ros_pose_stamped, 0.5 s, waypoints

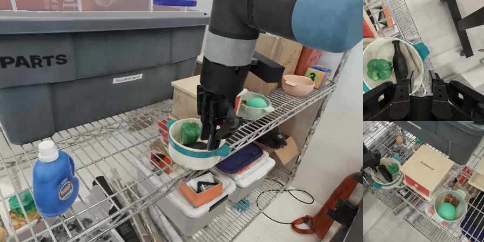R 593 66 93, 4 -1 -100, -93 35 -5, 26. Camera 360 371 346, 62 -60 -51, -65 -75 9
pose: {position: {x: 0.5930, y: 0.0661, z: 0.0929}, orientation: {x: -0.568, y: 0.822, z: -0.018, w: 0.014}}
gripper: {position: 0.0264}

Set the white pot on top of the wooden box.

pose: {position: {x: 0.5916, y: 0.0635, z: 0.0634}, orientation: {x: -0.568, y: 0.823, z: -0.017, w: 0.012}}
